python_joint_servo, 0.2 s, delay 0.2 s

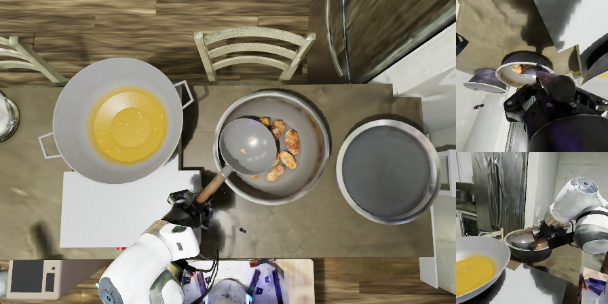R joints -20 -54 43 -159 1 139 52, 409 58 234, 48 -43 -77, 60 80 -7, 30. Camera 454 -13 1011, 10 1 -99, -1 -100 -1
arm.servo_j([-0.357, -0.936, 0.759, -2.783, 0.009, 2.429, 0.907])
arm.gripper.move(0.030)

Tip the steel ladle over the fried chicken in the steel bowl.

arm.servo_j([-0.388, -0.933, 0.819, -2.820, 0.000, 2.470, 0.959])
arm.gripper.move(0.000)
